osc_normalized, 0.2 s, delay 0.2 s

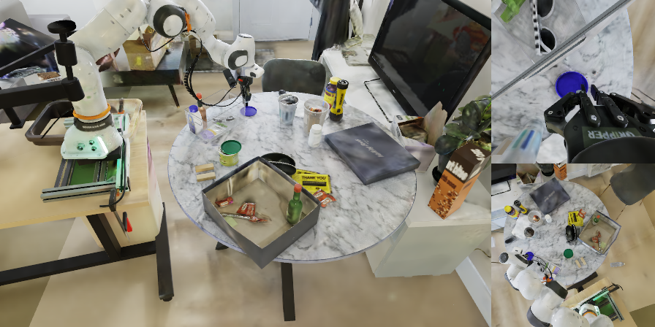R 640 278 34, -1 -1 -100, -1 100 -1, 20. Camera 307 -1080 907, 17 71 -68, 97 -24 -1

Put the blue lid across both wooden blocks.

[0.005, 0.007, -0.015, 0.000, 0.000, 0.000, 0.55]
